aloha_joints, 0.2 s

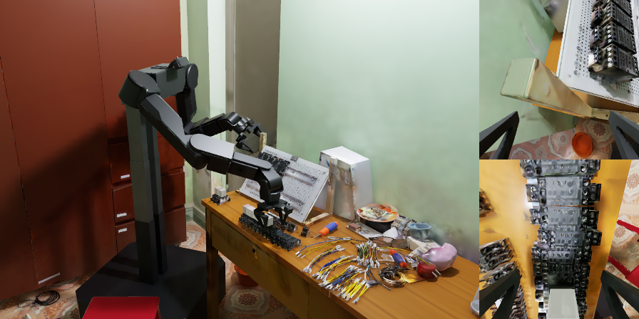R joints -57 14 67 -37 -83 -51 55, 582 -247 46, 9 -6 -99, -57 -82 0, 88. L joints -5 -19 -5 125 2 -14 -66, 373 216 205, 78 -3 -62, -35 -85 -39, 99. Camera 970 -1741 874, -31 89 -34, 94 33 0
[-0.085, -0.339, -0.094, 2.180, 0.033, -0.244, -1.144, 0.99, -0.989, 0.251, 1.167, -0.642, -1.447, -0.885, 0.954, 0.88]

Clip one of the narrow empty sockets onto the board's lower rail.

[-0.085, -0.339, -0.094, 2.180, 0.033, -0.244, -1.144, 0.99, -0.980, 0.231, 1.164, -0.605, -1.450, -0.882, 0.949, 0.88]
